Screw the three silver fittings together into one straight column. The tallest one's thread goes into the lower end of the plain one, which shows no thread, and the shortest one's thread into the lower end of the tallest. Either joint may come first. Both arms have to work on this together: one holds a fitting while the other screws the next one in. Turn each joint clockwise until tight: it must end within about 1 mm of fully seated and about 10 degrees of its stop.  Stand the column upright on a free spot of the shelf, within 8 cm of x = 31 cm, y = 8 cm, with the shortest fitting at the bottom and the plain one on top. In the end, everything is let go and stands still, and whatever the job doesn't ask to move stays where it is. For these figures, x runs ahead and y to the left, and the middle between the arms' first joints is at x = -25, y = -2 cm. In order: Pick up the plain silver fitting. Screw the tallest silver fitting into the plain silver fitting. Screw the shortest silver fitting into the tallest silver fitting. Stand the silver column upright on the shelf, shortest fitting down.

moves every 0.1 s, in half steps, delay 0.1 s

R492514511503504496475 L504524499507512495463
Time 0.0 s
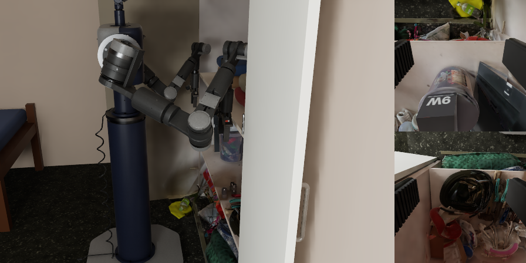C520 R524639597497600501483499599075e500604539 L496666799496600498486502599075e462636754

R487526520505508493475 L508546499512526489463
R478542529509510493484 L508566487516540486474e405564489
R473550537511512493500e466566510 L515576482520548483493e378572490
R475554539509514495500e467568518 L513578482522550483505
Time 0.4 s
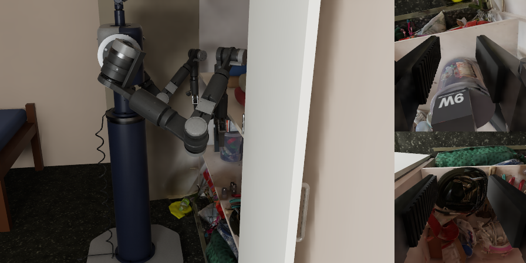C520 R521646602502600505491495599047e497610539 L500676797508599507509493599034e450643751

R476556547510512499500 L513576476522548483500
R478556545508512501500 L516576472522548485500
R482556546506512503500 L516576472524550485500
R483552548503510504500 L516572470526548485500
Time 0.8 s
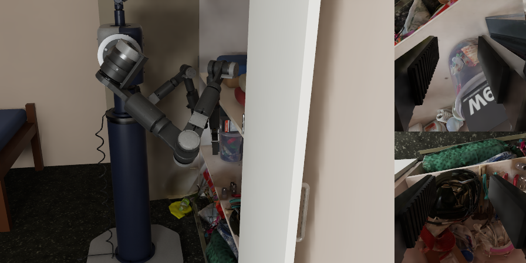C520 R517658612504599511502489599048e491621543 L507691792528594518540471587036e423653749

R485550548503510504500 L514570468526548487500
R485548552502510502500 L517562464526548485500
R485548552500510502500 L515558464526546483500
R484546556502508502500 L512554459526548483500
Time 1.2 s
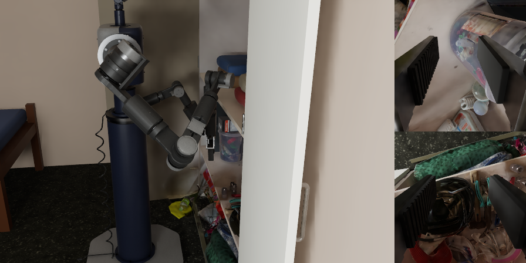C520 R514669623504599512511487599048e489628550 L514702786549584523561448561036e398657755

R484544556502508500500 L510550459528548484500
R484544556500508500500 L508546457529546482500e422494554
R484544556500508500500e489532551 L506544454527548481500e434492558
R482542558501506496500e483534548 L505542450526548483500
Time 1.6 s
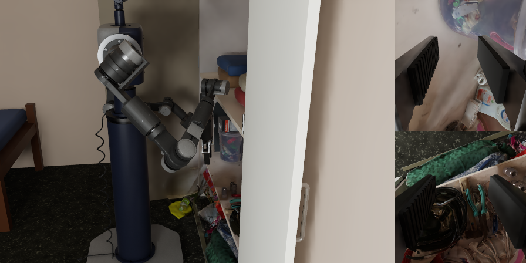C520 R511679635505599513519487597048e487634558 L519710776569570517566429525036e380658766

R478542560501506496500 L507538450527546481500
R478544556503506494500 L507534446527548481500
R478544556505504493500 L505532448527548481500e491498565
R477548551507504493500 L507528446529546482500e498500544
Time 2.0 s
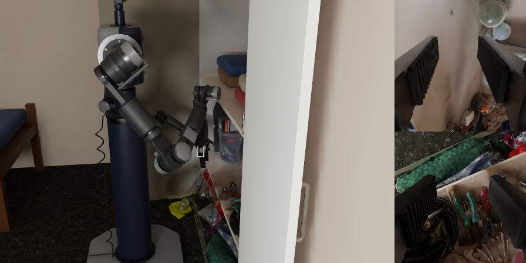C520 R508689648510599514525484596048e482641567 L522716764583555502555418488036e373657778

R479550550509506491500 L505528444531546482500
R486556545509506491500 L507526436531544482500
R490560541511506493500 L507526434533542482500
R501560536511506493500e480506481 L508522428533538482500
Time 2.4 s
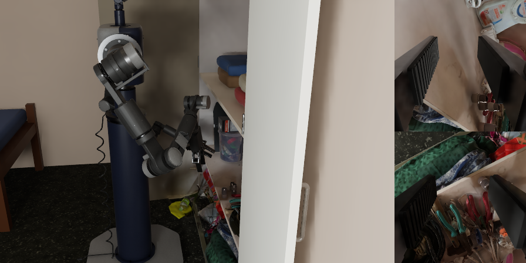C520 R505699660518596521528474593048e474646569 L523721750588545483532419451036e373657780

R510562532511506493500e493498479 L508522424535536480500e520498412
R527560524509506493500 L509520418535534480500e528496413
R533560525509508493500 L507520418537530481500
R541554524509510493500 L508518412539530479500
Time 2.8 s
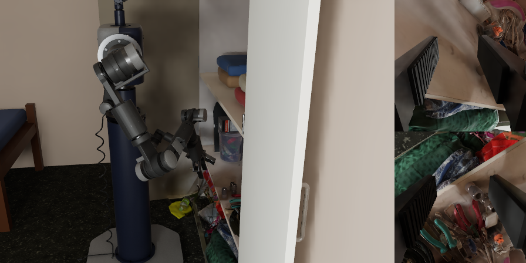C520 R507710667524593528530465589048e470648567 L524725735587539470505432427036e377656766

R545550522507508493500e520490503 L510516409539528479500e535496450
R555542524505508493500e539482509 L510514411541526479500
R566534517501508490500 L508512410541526479500
R562526516501508492500 L508510410541524479500
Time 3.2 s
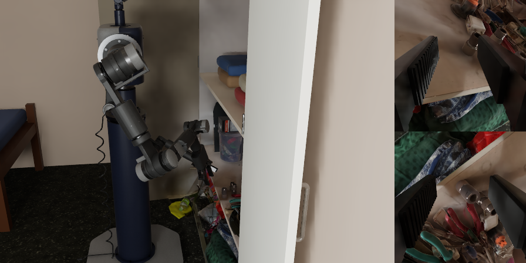C520 R517723674532589532535458584048e472647569 L526729714585535462474466410036e385655753

R550522517501506496500e538482519 L508510412541524479500
R541514510501504496500e545476512 L506506428532518484500
R538506503499502496500 L505504446522512489500
R522502499 L502500470511506493500e510502499
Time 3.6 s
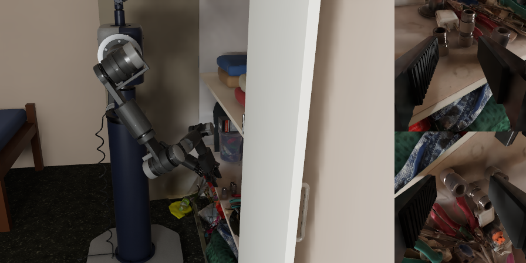C520 R526727678536588531537456582048e477645573 L527732698584535458456497410036e390653743

R508498497 L503498492e500506512
R507498495
R507498495e511492495
R506498497
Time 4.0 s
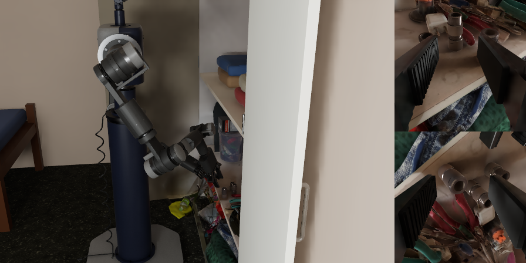C520 R527727678536588531538456581048e478645574 L527731695583535457454499411036e391653743

R507498495
R504498497
hold
hold
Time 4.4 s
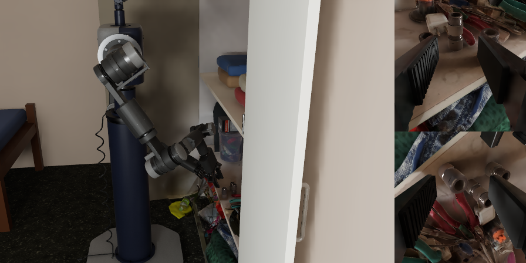C520 R528727678536588531537456582048e479644574 L527731695583535457454499411036e391653743

hold
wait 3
R506510501498500502500
R512520502495500505500
R520528503492500513500e546472530
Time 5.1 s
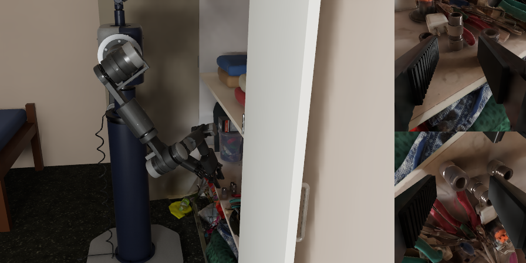C520 R529728677536588530538457582048e480644574 L527731695583535457454499411036e392653743

R524534503488500517500e557464544
R526530501483498520500
R515530508482498528500
R515524508483500524500
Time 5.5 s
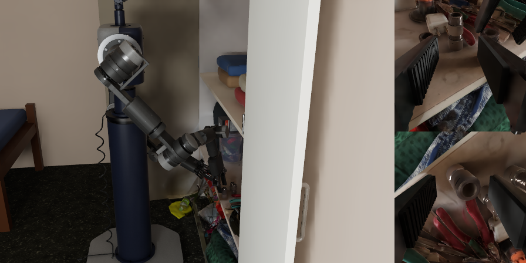C520 R531736678523595523542469586048e489638583 L527731695583535457454499411036e392653743

R511518512485500520500
R505512511490500515500
R505506509495502509500
R503502504
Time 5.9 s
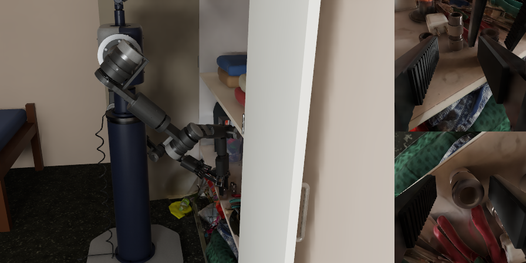C520 R533741679507599511545487588048e494633599 L527731695583535457454499411036e392653743

hold
hold
hold
R500500502500500500493
R500500500500500500493
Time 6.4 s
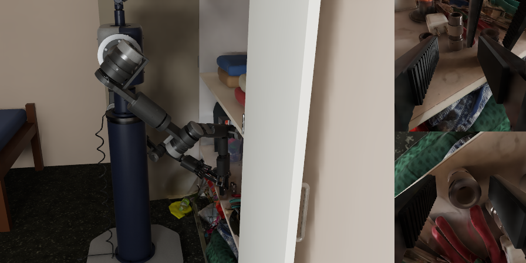C520 R533741679505599511546488588048e494633601 L527731695583535457454499411036e392653743

R500500500500500500495
hold
hold
hold
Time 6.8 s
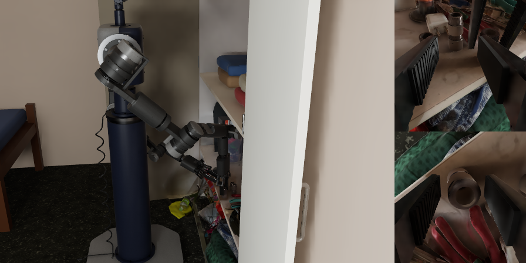C520 R533741679505599511546488588041e494633601 L527731695583535457454500411036e392653743

R500500500500500500468
R500500500500500500468
R500500500500500500480
R500500500500500500486
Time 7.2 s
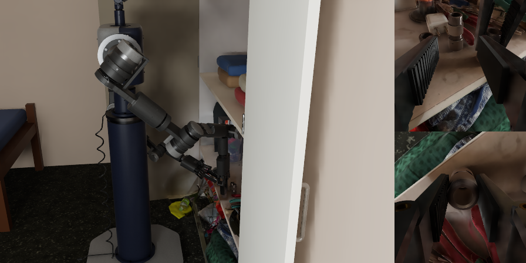C520 R533741679505599510546489588025e495633601 L527731695583535457454500411036e392653743

R498500500500500500485
R500500500500500500485
R490494497506500489490
R481486493513500480490
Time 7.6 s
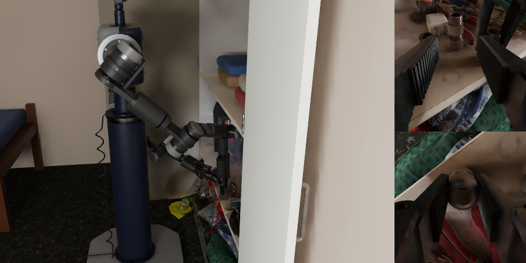C520 R534740679508599511546487588025e494633599 L527731695583535457454500411036e391653743

R472478486522502469490
R472470484530506458490 Le498508516
R459462478525514477490 L509504495e509508511
R455456476518522500490 L518506486500500502500
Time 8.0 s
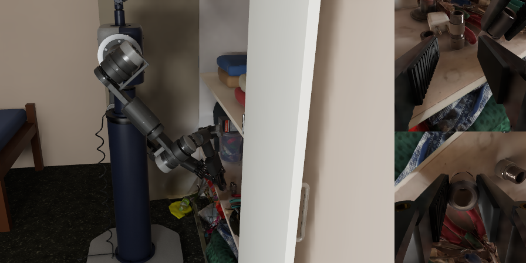C520 R532734679531591526543462582025e487639580 L527732695584535458455499411036e391653744

R462448485517526506490e489498450 L531508482
R468446486519526509490e494492455 L537508477499496504500
R476460487513518506490 L541510477
R483470490509516505490 L542508475500498502500
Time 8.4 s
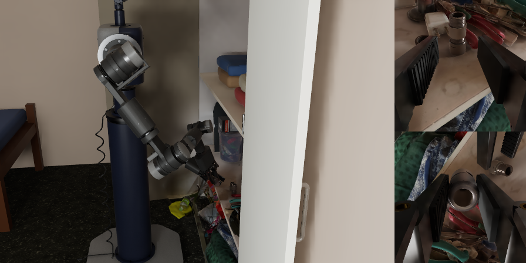C520 R523722676534588533559452565025e482641568 L533734692583537459456500410036e399653741

R488484496506508503490 L539508483
R498496498e517486494 L534508486
Re525482497 L523508491
R504498499 L517504494
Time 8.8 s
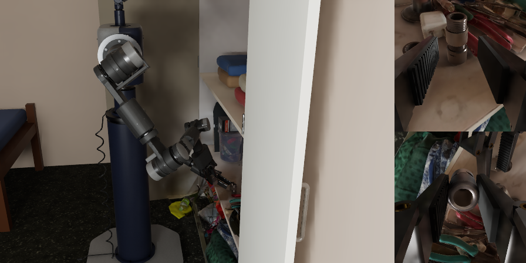C520 R520721674534588534564452560025e481641565 L540737689583538459456500410036e409652738

L510502499e507506511
L504502503e498508512
hold
hold
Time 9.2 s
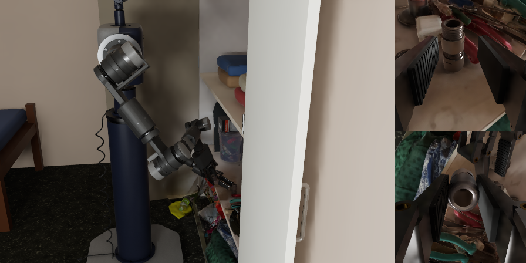C520 R520720674534588534564452560025e482640565 L541736687583537459456498410036e411652739

hold
hold
hold
hold
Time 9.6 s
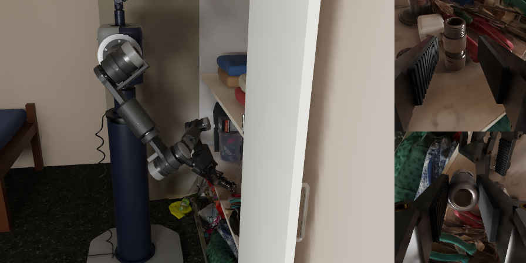C520 R520720674534588534564452560025e483640565 L541737687583537459456499410036e411652739

hold
L506506499502498502500
L515512496
L521510491
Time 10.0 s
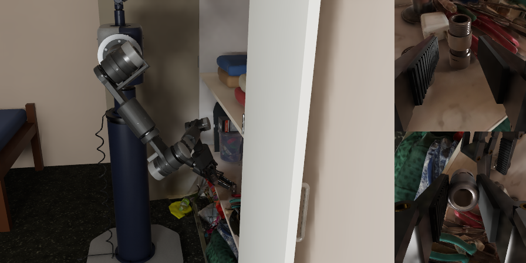C520 R520720674534588534564452560025e483640565 L542737688583538460457500410036e412652739

L525510491
L523506491
L519504492
L512502498500498500495
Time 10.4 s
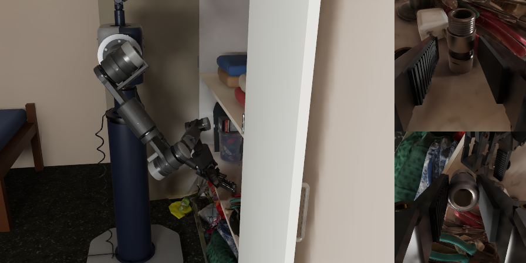C520 R520720674534588534564452560025e483640565 L546741686583539461457500410036e420650738

L506498499500498500495
L502500498500500500473
L502500500500500500477
L490490499500500500484
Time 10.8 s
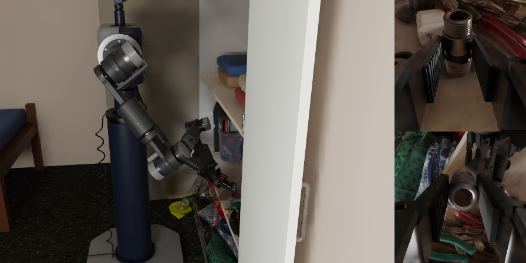C520 R520720674534588534564452560025e483640565 L548741686583539461458500409025e422649737

L479480493500500500484
L463482489511510491484
L451490487520518485490
L449498489529524482490
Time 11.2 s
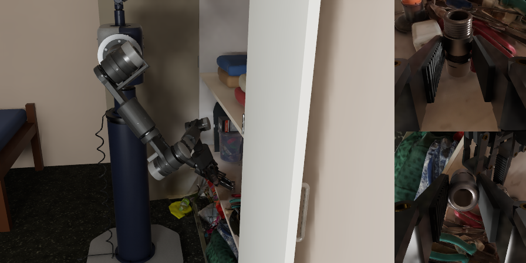C520 R520720674534588534564452560025e483640565 L544736684583537459453507412025e415650737

L451500491533528478490
L451500491533530478490
L451502491533530478490
L461496493526522483490
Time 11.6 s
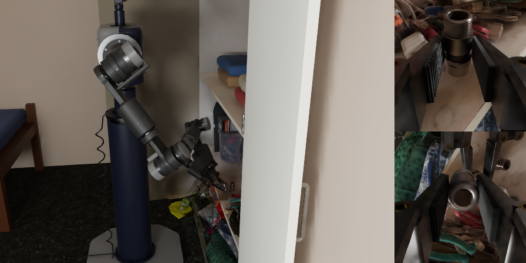C520 R520720674534588534564452560025e483640565 L535736682580535451441532426025e407653741

L469494494518514488490
L481490493509508493490
L489490494e483508520
L494492497e490506517
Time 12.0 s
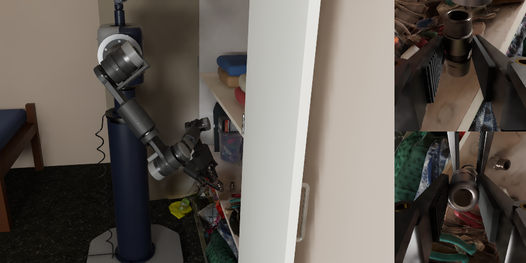C520 R520720674534588534564452560025e483640565 L529733680577534447437548439025e401655745

L496498497
hold
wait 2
R506498499
R514496500
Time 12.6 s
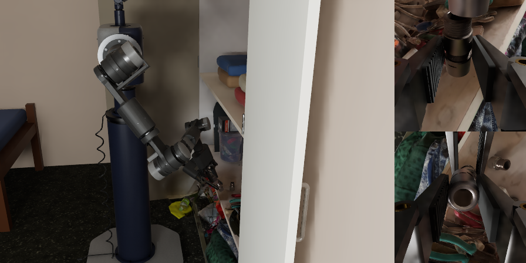C520 R520720674534588534564452560025e483640565 L528733679577534446436549440025e400656747

R514498500
R510500499e520484503
R504500501e518486502
R504498499
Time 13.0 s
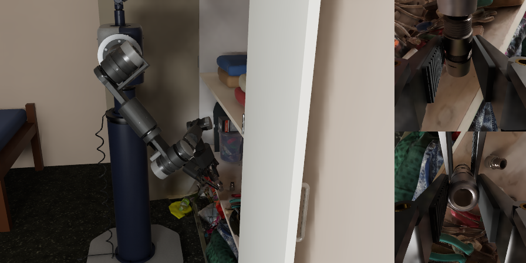C520 R522719675534587534564451560025e485638565 L528733679577534446436549440025e400656747

hold
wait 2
R502504498
R504508497
R506512499500502502490
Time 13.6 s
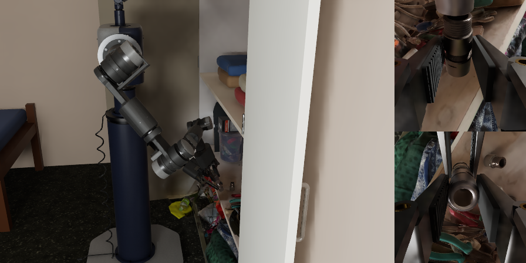C520 R523720674534587535563451560025e486637565 L528733679577534446436549440025e400656747

R506512503502506502490e511494508
R505512505505516507490e505498507
R506512503509524509490
R504512503516540514490
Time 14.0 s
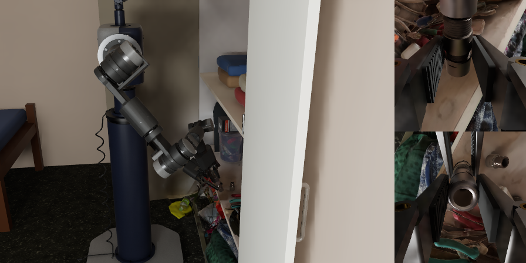C520 R523721676534587535570452552025e486637566 L528734681577536447437548440025e400656747

R504512501519552521490
R500508500523562525490e469524508 L499496494
R498506500527570528490e467524506 L501494494
R496504501529570528490 L503494496
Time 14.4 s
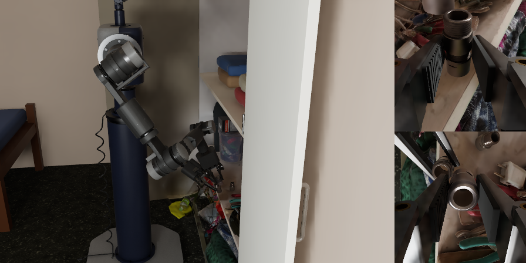C520 R527722676536587534591460508025e480643568 L526736681577536447436548440025e399656747

R494504503529570528490 L502496498
R492502503529570528490
R491502505531570528490e466520510
R491502505531570528490e475514509
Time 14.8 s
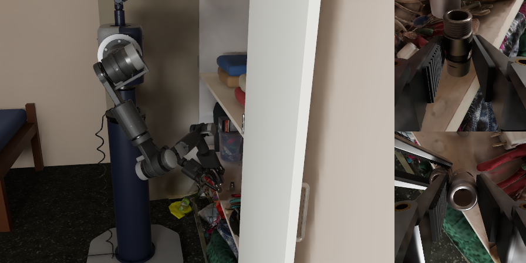C520 R527723674536587533585484450025e469649571 L526735681577536447436548440025e399656747

R496500501527568528490
R493500507529568528490
R491500509531570528490
R489504505530570530490e494502503
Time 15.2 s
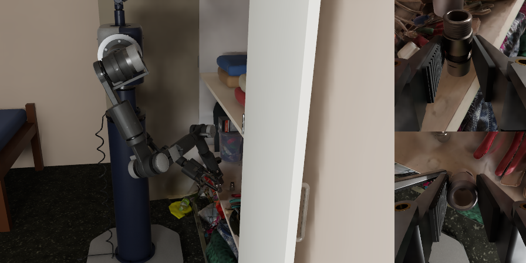C520 R527723674536588532552510415025e463653573 L526735681577536447436548440025e399656747

R496500503529568528490
R495498505527568526490
R495500505529570528490e508496497
R498500502529568528490
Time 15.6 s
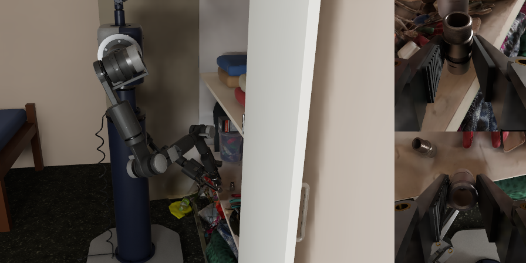C520 R527724674535588532487539409025e461653574 L527735681577536447436548440025e399656747

R498498502529568526490
R494502503529570528490e509496495
R496502501527568528490e513494496
R500498502527568526490
